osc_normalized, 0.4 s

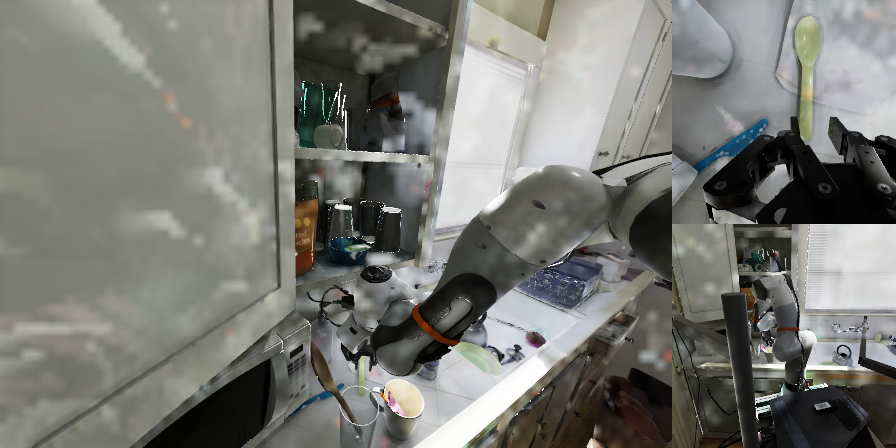R 593 30 256, 15 -18 -97, -78 -62 -1, 36. Camera 298 494 827, 65 -71 -27, -73 -69 4

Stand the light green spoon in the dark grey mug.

[0.022, -0.030, -0.141, 0.000, 0.003, 0.005, 0.18]
